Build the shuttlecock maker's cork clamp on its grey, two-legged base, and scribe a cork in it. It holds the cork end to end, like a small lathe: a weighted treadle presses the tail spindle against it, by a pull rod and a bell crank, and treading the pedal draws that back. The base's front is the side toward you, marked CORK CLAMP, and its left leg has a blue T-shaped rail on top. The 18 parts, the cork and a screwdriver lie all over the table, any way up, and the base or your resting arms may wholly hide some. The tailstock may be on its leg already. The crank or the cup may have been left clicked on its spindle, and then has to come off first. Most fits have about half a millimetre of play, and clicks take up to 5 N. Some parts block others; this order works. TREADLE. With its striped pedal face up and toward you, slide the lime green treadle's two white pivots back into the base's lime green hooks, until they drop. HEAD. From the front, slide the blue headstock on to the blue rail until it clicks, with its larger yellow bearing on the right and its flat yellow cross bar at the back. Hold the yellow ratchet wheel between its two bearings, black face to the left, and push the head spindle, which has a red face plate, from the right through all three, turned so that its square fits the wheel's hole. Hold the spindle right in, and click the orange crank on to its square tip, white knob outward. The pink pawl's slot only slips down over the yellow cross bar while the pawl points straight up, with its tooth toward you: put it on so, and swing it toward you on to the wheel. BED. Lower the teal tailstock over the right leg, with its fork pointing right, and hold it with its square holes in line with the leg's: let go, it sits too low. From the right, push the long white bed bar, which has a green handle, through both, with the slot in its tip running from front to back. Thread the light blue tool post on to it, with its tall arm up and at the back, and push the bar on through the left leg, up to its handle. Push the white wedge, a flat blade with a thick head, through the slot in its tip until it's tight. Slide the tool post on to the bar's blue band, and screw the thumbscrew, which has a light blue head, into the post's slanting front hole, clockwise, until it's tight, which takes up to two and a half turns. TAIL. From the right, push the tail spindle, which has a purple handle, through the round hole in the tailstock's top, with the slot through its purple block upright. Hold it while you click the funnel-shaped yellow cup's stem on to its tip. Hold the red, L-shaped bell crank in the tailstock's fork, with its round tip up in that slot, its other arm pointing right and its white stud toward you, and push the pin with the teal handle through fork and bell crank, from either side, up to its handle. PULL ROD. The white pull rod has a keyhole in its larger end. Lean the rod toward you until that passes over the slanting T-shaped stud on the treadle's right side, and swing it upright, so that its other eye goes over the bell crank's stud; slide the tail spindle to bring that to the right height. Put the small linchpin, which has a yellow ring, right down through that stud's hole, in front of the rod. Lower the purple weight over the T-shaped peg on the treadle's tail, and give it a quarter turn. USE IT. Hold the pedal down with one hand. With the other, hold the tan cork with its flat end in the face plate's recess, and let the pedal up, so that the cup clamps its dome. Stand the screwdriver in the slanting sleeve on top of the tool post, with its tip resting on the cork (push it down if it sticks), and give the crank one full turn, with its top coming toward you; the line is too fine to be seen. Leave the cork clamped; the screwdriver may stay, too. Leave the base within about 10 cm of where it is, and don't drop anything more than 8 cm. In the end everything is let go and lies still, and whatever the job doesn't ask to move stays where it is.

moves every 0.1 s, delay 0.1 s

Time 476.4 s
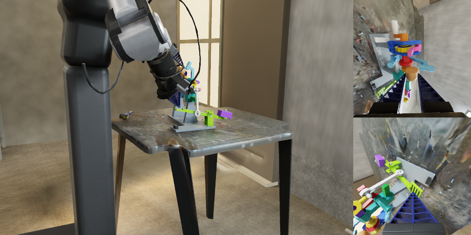C512 R501556554535584542431554451000e475492455 L505524595567570524566429524031e434483640

R496511500
R497512499
R497512499
R497511499
R498511499
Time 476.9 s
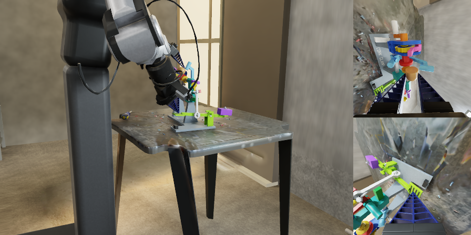C512 R500562554535583543431554451000e473493455 L505524595567570524566429524031e434483640

R498512499
R498512499
R498508500
R499507500
R499507500
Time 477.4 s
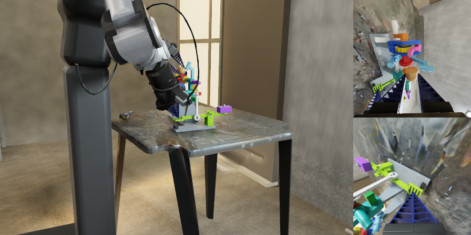C512 R500566553535583542431554451000e472494456 L505524595567570524566429524031e434483640

R499507500
R499507500
R499507500e493503501
R499507500e493503501
R500506500
